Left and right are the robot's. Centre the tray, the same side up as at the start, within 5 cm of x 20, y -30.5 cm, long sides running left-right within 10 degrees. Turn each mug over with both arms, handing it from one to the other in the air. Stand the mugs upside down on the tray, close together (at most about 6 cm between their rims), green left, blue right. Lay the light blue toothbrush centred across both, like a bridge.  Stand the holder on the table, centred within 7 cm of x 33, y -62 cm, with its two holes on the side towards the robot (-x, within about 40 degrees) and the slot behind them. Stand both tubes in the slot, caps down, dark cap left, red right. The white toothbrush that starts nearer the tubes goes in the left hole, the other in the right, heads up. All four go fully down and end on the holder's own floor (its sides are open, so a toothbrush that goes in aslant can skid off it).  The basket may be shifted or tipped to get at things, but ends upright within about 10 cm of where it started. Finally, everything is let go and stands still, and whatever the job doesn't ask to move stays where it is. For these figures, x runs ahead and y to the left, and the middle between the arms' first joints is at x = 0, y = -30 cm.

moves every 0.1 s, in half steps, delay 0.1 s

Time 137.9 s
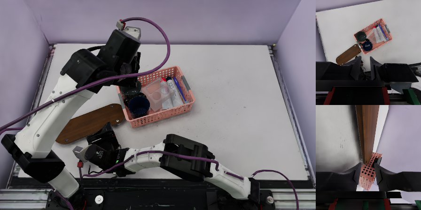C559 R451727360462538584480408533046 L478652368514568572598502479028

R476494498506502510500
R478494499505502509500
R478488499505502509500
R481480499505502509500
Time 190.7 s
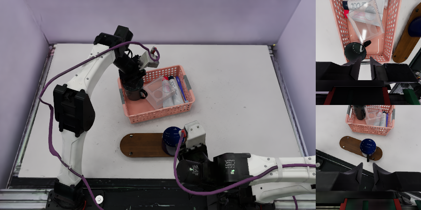C559 R522694323472552581594497535035 L478704399549587507518498402028

L501518509506502503500
L498510508506502503500
L496504509506502503500
L495500507506502503500
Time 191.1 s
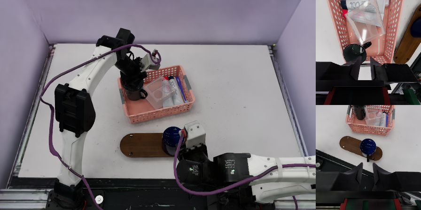C559 R522694323472552581594497535035 L478706399549587507517498402028

L494500506506502503500
L494500506506502503500
L494500506506502503500
L496500505
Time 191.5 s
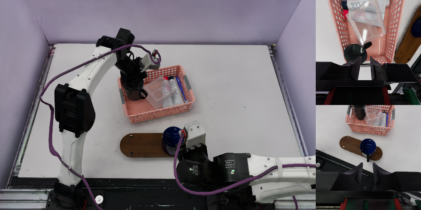C559 R522694323472552581594497535035 L478706400548587508517500402028

L498500504
hold
hold
hold
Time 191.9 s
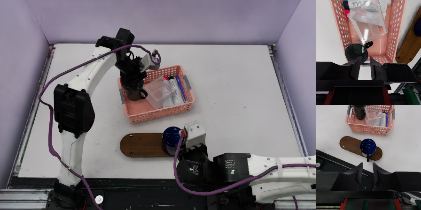C559 R522694323472552581594497535035 L477706400547587510517502401028

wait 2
L501520497498506501500
L501534497498512501500
L499536498497512499500
L501536502499510498500
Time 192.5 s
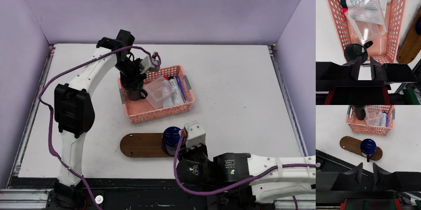C559 R522694323472552581594497535035 L477709399547588508513502401028

L504536502501506497500
L504538502
L504528502
L507514508
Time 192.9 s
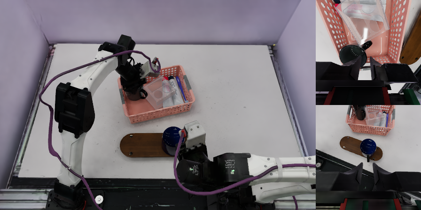C559 R522694323472552581594497535035 L477714399546589506511501401028

L507512508
L505516504
L503520501
L504516502
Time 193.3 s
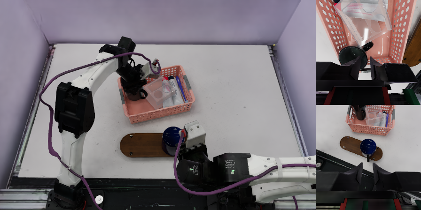C559 R522694323472552581594497535035 L477717400546588507511502401028

L504510502
L504504502
L504502502
hold
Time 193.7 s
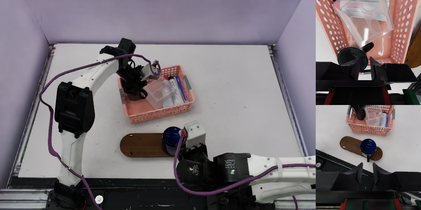C559 R522694323472552581594497535035 L477718400547588507511503401028

hold
L503500498498502497472
L503500498498502497472
L503500498498502497482
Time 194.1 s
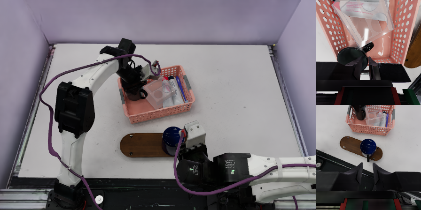C559 R522694323472552581594497535035 L477718399547588507510502401006

L503500505498502497494
L503500505500500496494
L503500505499500498494
L503500505
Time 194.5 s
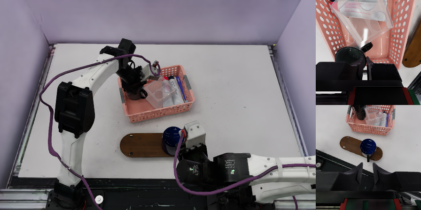C559 R522694323472552581594497535035 L477718399547588506510501400007

L503500505
L501500506
L501500506
L500500504
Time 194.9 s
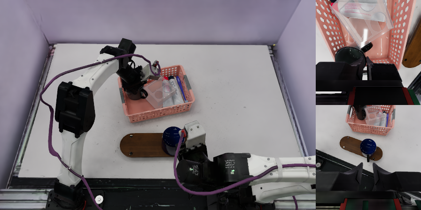C559 R522694323472552581594497535035 L478718399548588506510501400007

hold
hold
hold
R499494510494502513500 L498488501503500498494
R498486520486502527500 L496476500505502497494
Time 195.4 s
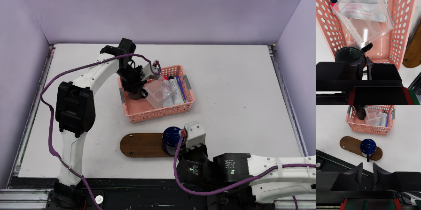C559 R522694323472552581594498535035 L478718400548588506510501400007

R494480529477502541500 L495458499507502496494
R488476530472498547500 L496442498507502496494
R477476525470492548500 L495422496505500497494
R469480518470488548500 L496406498507500496494
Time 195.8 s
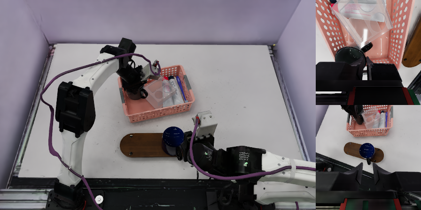C559 R525691330467553578594521526035 L478716399548588505509501400007

R465480516470486548500 L494394494
R462478515470484552500 L490394487502500499494
R461474513472484551500 L489390481
R462472510474484550500 L490390476498500497494
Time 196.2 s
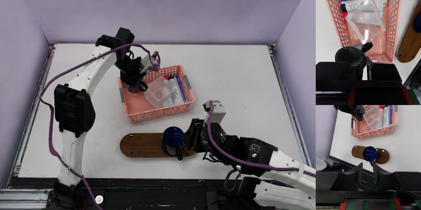C559 R525690336458555572588543519035 L478700401550586509509506401007

R460472503479484544500 L489422469493500500494
R461470504479484544500 L494438455494502490494
R465468507480486546500 L503444445498502480494
R468466509481488543500 L506444446501502478494
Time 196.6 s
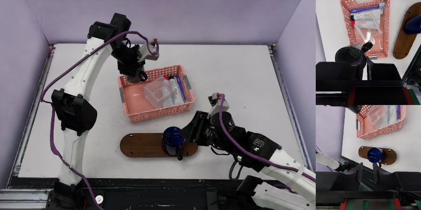C559 R523688338448554566579559514035 L478690397552585508509504400007

R469464514480490549500 L516422452518502464494
R467462515477488552500 L529408462535502452494
R468460521475490556500 L532424460539502443494
R469456523474490559500 L538432466541502439494
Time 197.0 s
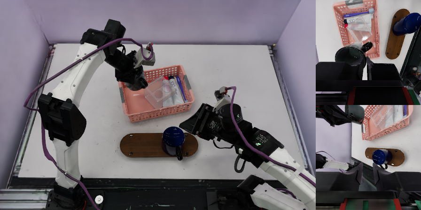C559 R523684344439548563564577504035 L478685385565575510508507401007

R466454522475488561500 L545442481543502435494
R468452521475488561500 L549448488543504435494
R469448523476488562500 L550448490545504434494
R471440522477488564500 L549442488547506433494
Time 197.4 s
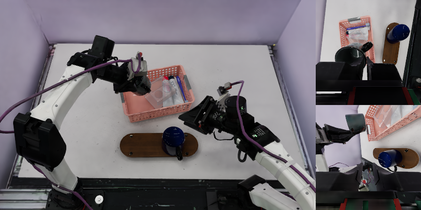C559 R521683348431542558547588491035 L481686379579559517511514402007

R474440522479488563500 L547434485549506432494
R476442523478490561500 L546424483550506431494
R479440524478490561500 L545420481553506432494
R482438524480490560500 L544418479553506432494
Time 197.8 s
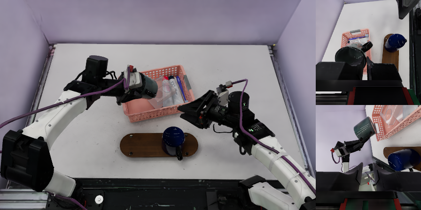C559 R519679355422529555519595476035 L486687373592532524517522404007

R485446513488490546500 L535418489548506447494
R488448511491490544500 L531416486547506450494
R491448508492490542500 L530416480548506451494
R493454511491492540500 L528422472546506452494
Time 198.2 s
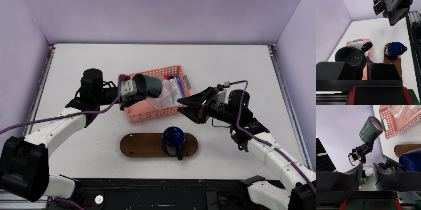C559 R518675358418518554501595469035 L489686371596512525521527406007

R495464507494492529500 L521426476541504463494
R495468499499490519500 L517424481540502465494
R497472495503490512500 L513430486537500469494
R498480492503490510500 L511444482535498468494
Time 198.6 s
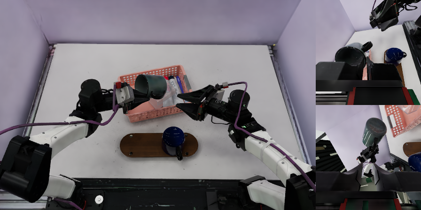C559 R518673359417513554493594466035 L491682368597499523523533408007

R499484494504492507500 L510456481530498469494
R497486495503492505500 L510460481529496470494
R497492495502492503500 L506458487526494473494
R497494495501494502500 L502452492525494476494
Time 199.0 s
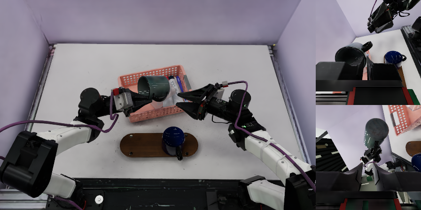C559 R518672359415511552491594466035 L494683365598490520522535409007

R498494497 L497450499523492480494
R499494498 L492458502520490483494
R500494500 L492466502515490487494
R501496502 L492470502515490489494
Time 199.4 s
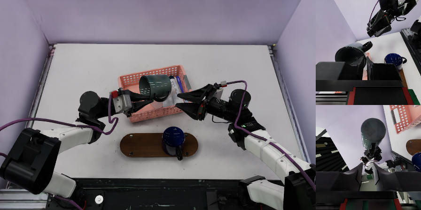C559 R517672358414510550491594466035 L494680365597486519523538410007

R501496502 L493472504513490490494
R501496502 L494472506513490490494
R501496502 L496470505513492490494
R501496502 L498474501512496493494
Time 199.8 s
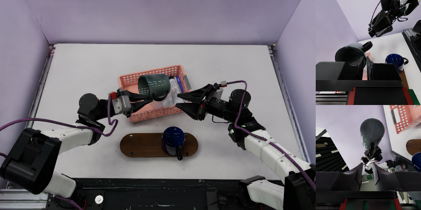C559 R517672358414510550491594466035 L493679365596483522527539412007

R501496502 L499480498509498495494
R501496502 L501488497
R501496502 L501494497
R501496502
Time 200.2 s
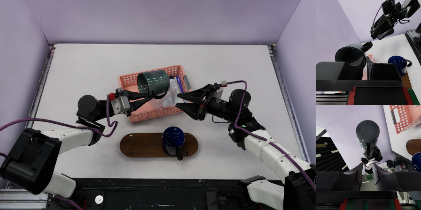C559 R517672358414510550491594466035 L493677365595479522529542414007

R501496502
hold
L500504500
L500504500
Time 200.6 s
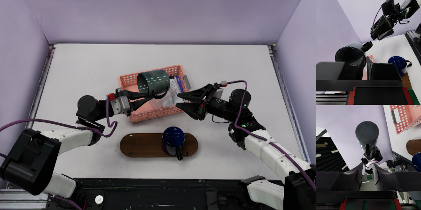C559 R517671359414510550491594466035 L493677365595479522529542414007

L500504500
L500504500
L500504500
L500504500
L500504500
L500504500
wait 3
